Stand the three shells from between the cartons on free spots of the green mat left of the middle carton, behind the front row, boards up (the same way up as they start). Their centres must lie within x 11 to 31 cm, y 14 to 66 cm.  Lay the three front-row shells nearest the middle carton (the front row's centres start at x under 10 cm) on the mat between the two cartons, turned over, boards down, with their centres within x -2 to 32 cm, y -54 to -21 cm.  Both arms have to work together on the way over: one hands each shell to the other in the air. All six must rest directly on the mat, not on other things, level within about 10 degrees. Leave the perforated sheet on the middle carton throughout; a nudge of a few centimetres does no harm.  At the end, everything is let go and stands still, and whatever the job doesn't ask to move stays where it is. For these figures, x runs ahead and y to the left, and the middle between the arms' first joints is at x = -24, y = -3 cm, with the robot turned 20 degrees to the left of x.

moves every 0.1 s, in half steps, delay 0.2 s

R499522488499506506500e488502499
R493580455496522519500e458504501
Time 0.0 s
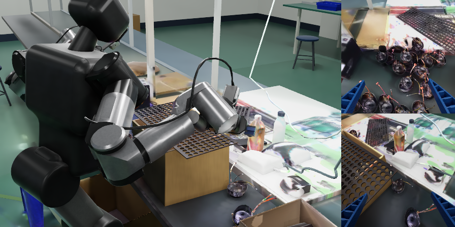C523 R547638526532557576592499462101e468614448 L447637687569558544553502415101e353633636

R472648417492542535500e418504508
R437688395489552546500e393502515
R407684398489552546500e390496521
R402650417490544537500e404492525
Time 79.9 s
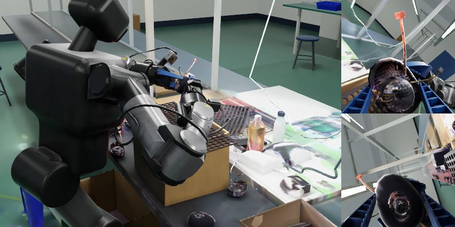C523 R515621600495491599470595507070e506626466 L516620597581498442457430442068e397638644

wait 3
L500500500500500500524
L500500500500500500524
L500500500500500500520
hold
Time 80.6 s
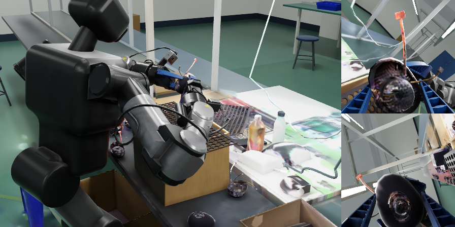C523 R515621600495491599470595507070e506626466 L516620597581498442457430442087e397638644

hold
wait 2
L496488517500500500510
L494474535500500500510
L493466547502498500506
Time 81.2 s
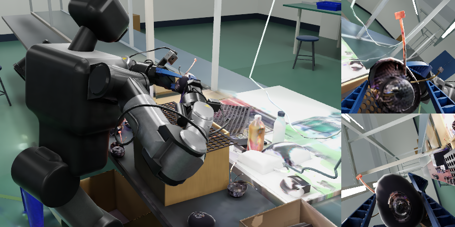C523 R515621600495491599470595507070e506626466 L515620598581498442457430443092e397637644

L493464545
L495478527
L499490508
hold
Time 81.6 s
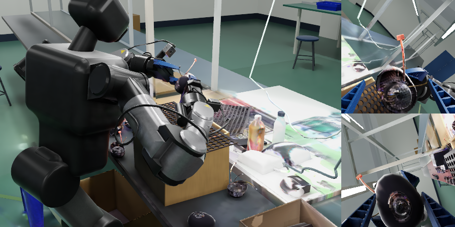C523 R515621600495491599470595507070e506626466 L514614606581499442458430442100e396634647

hold
R512508497497502492490e504492498
R543532487486504469490e511470491
R583558470473506443490e522440485
R621572453461506422490e531416486
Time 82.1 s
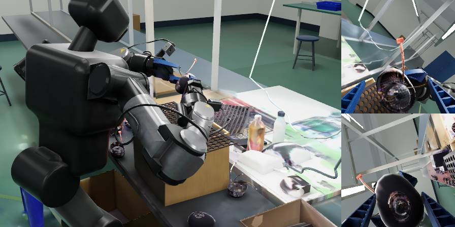C523 R516623600495493600475597506070e507623465 L514614606582499442458430442100e396634647

R646574438449502411490e533402492
R661560429445500408490e534396502
R662536424443496412490e532398512
R647516430447494426490e528410519
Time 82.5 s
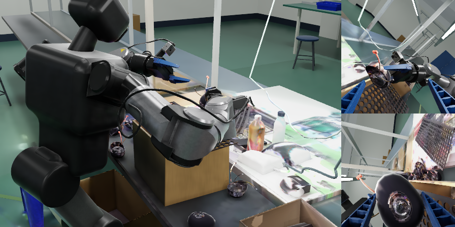C523 R541637590502524597531592477070e512608464 L514614606582499442458431442100e396634647

R620498445459496442490e523430521
R575494467474498465490e512456515
R529496487488500487490e505482507
R506498497
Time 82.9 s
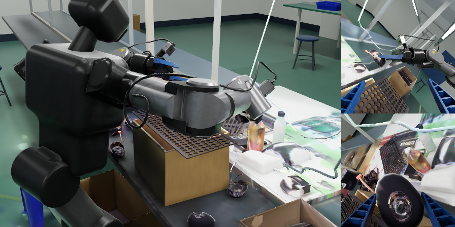C523 R568640577517550585569556454070e518592467 L514614606582499442458431442100e396634647

hold
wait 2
R507512493498500498490e500500500
R521544475491504495490e500504500
R539588451483512492490e500506500
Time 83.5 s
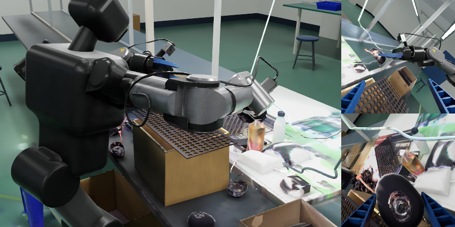C523 R570640576519552583571552452070e518590467 L514614606582499442458431442100e396634647

R547622424475514489490e500508500
R544646398469514490490e500512500
R538658377464512486490e500512498
R524658362460506485490e498512498
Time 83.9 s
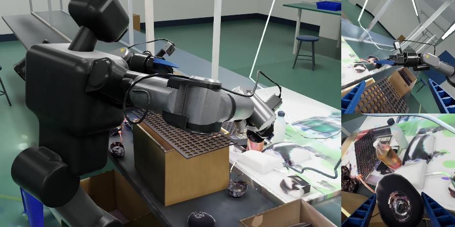C523 R580663561530563572570537438070e518592467 L514614606582499442458431442100e396634647

R509646356460502487490e498512498
R500626363462498488490e498510498
R491602376467496490490e498508498
R489570407475496493490e498506498
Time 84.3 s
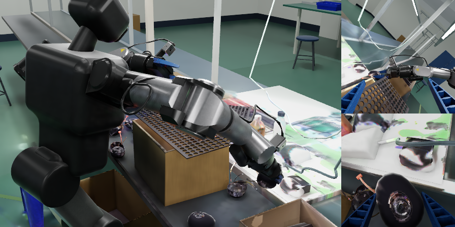C523 R583690536539575554571514431070e518594467 L514614606582499442458431442100e396634647

R489542443485496496490e498502498
R495518476494498499490e500500500
R499504494
hold
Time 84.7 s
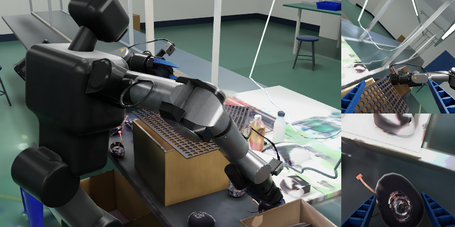C523 R581702520541580543573500432070e517595466 L514614606582499442458431442100e396634647

hold
hold
R502510502
R502522504
R503530506
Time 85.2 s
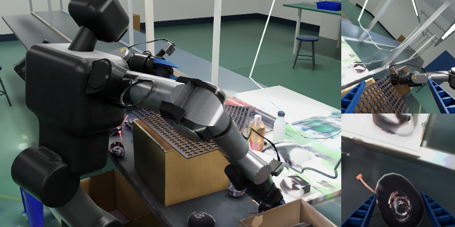C523 R581703520541580543573499432070e517595466 L514614606582499442458431442100e396634647

R503524506
R503522506
R502526504
R502530504
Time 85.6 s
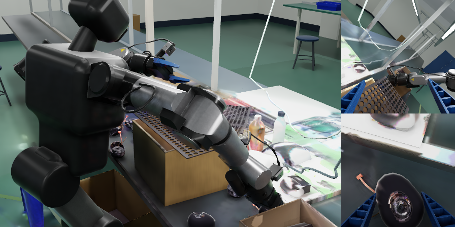C523 R582708520541580543573499432070e517601467 L514614606582499442458431442100e396634647

R503528506
R503528508
R502520504
R500508502500500500522
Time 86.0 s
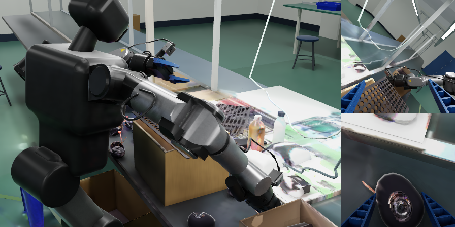C523 R583714521541580543573499432070e517607467 L514614606582499442458431442100e396634647

R498504500500500500522
R496504498500500500518
hold
hold
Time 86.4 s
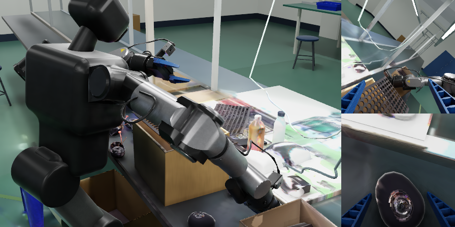C523 R583715521541580543573499432089e516609468 L514614606582499442458431442100e396634647

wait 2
R496490498
R495478495
R495470493
R495470493
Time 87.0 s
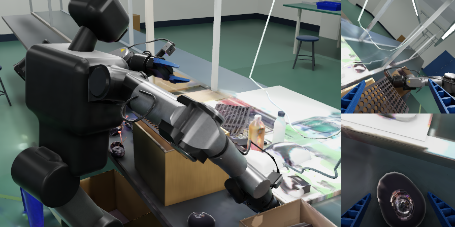C523 R582713521541580543573499431090e517607467 L514614606582499442458431442100e396634647

R495474493
R495474491500500500511
R495472493500500500511
R495472493500500500507
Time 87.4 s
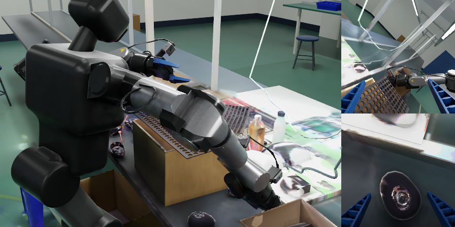C523 R581708520541580543573499431092e517601466 L514614606582499442458431442100e396634647

R495472493
R495474493
R497486494
R500496496
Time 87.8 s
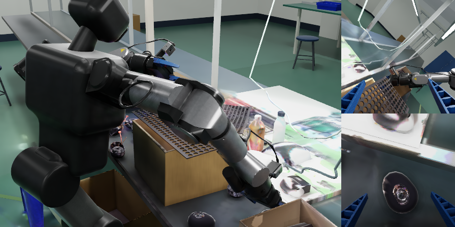C523 R580702518541580543573500431100e516595465 L514614606582499442458431442100e396634647

hold
hold
hold
R495500513502498500500e500504500
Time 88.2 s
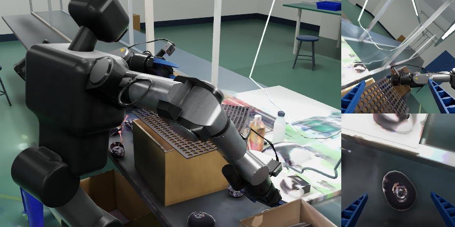C523 R580702518541580543573499431100e515595464 L514614606582499442458431442100e396634647

R483504544512496501500e493526495
R468508584524492499500e484554488
R455506614532490500500e478576488
R453498628534488500500e477580495
R460490620532488500500e482572502
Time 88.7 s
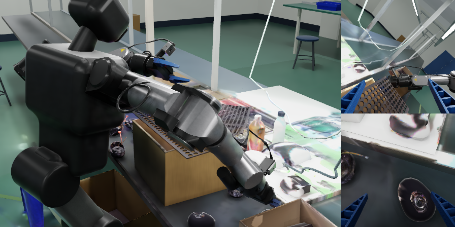C523 R574703532539573556577508436100e513602463 L514614606582499442458431442100e396634647

R473488582522492499500e489548505
R490494535510498501500e496520502
R499498508
hold
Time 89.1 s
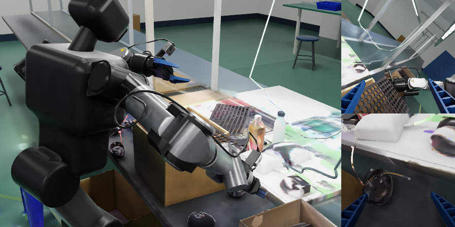C523 R568701549535564569580517443100e510613463 L514614606582499442458431442100e396634647

hold
hold
R498502500e502498500
R494504501500496496500e496506498
R486508502499490494500e485520496
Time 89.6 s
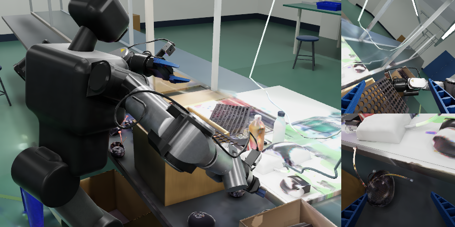C523 R568701549535563569580518443100e509614463 L514614606582499442458431442100e396634647

R480512502501488494500e475532493
R480512500501484492500e469536492
R478510499503484492500e463540492
R479506496505484487500e459542493
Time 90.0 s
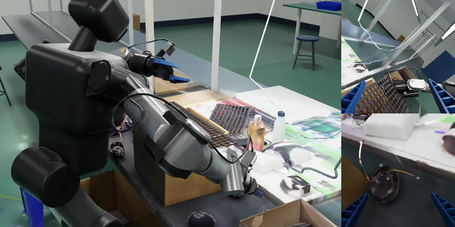C523 R564703550532562572586514450100e506618462 L514614606582499442458431442100e396634647

R479504494507486487500e455540493
R481502492506486485500e455538495
R483500490506488485500e457532497
R487498489507492487500e464526498
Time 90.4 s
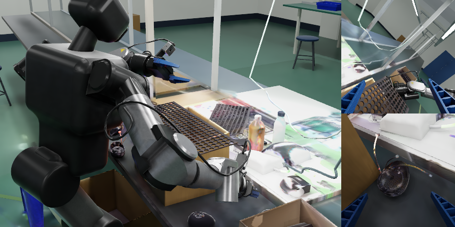C523 R559704550528557578592506462100e498626461 L514614606582499442458431442100e396634647

R491498491505496491500e472520499
R497500494504498496500e482512500
R500500496e494506501
hold
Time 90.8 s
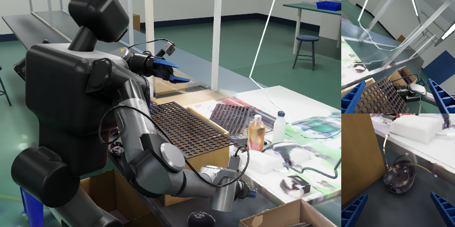C523 R557704548527551581595500468100e492631461 L514614606582499442458431442100e396634647

hold
hold
hold
R503506510504506498484
R504512520507510495484
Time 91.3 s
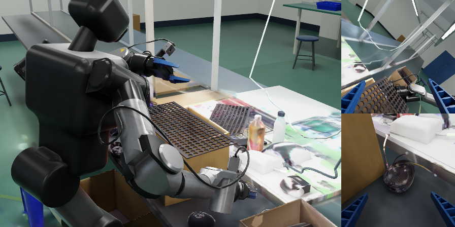C523 R557704548527551582595500469100e490633461 L514614606582499442458431442100e396634647

R502512518508508497490
R504514516506508499500
R506516519506510497500
R505516526508510497500
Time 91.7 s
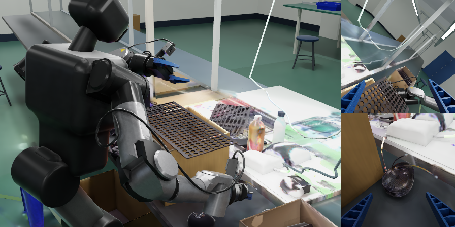C523 R558706551534546582593499462085e487638464 L514614606582499442458431442100e396634647

R503516524508508499500
R507514521504506500500
R511514523
R511514527
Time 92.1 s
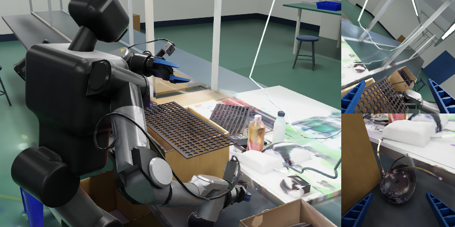C523 R559709555539542582590499457085e484643467 L514614606582499442458431442100e396634647

R506510517
R506510517
R508512519
R508510519
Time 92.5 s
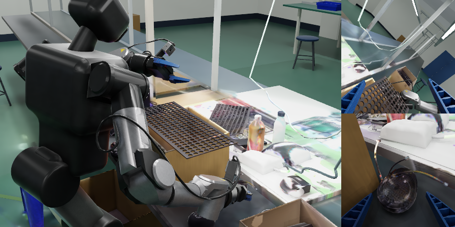C523 R561711559540542582590499456085e486645471 L514614606582499442458431442100e396634647

R503506510502500498460
R500504504500500500460
R500502500500502500460
R500500500500500498460
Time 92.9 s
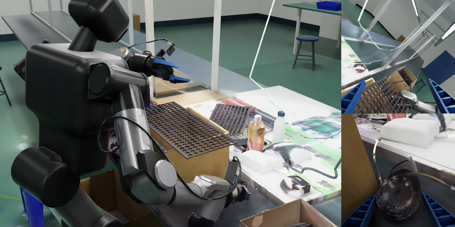C523 R562712562540541582590500456066e487647473 L514614606582499442458431442100e396634647

R498500500500500500460
R500502500498500500460
R497494490
R490484485
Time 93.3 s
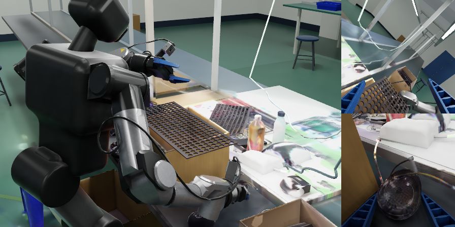C523 R562712562541541582590499456066e487647473 L514614606582499442458431442100e396634647

R491482479
R494484483
R496490486
R497494490
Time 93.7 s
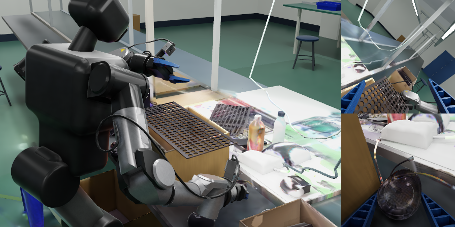C523 R560710559540542582590499457066e486644470 L514614606582499442458431442100e396634647

R499494490
R497494492
R499494492
R497494494
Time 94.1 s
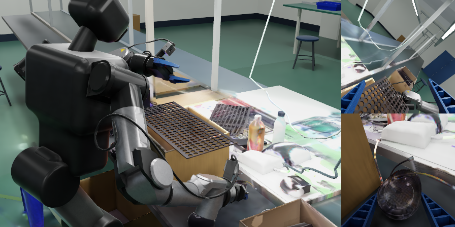C523 R559709557540542582590499456066e485643468 L514614606582499442458431442100e396634647

R499494494
R499496494
R499496494
R497494494
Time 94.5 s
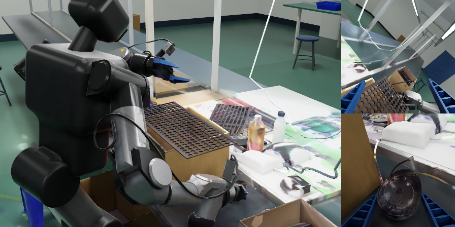C523 R559708555540542581590499456066e484643467 L514614606582499442458431442100e396634647

R497494494
R497496492
R499496494
R499494494
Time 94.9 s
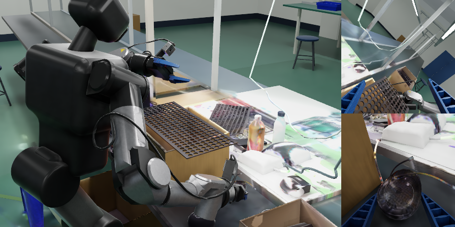C523 R558708554540542581590499456066e483642466 L514614606582499442458431442100e396634647

R500494496
R500498498
hold
hold
